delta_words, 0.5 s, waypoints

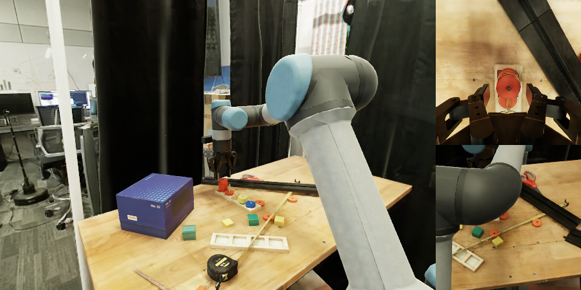R 11 363 913, 1 100 0, 80 0 60, 51. Camera 444, -1 25 97, 100 3 0

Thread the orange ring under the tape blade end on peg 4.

R right 179 down 13 near 29 ccw 13 open 1
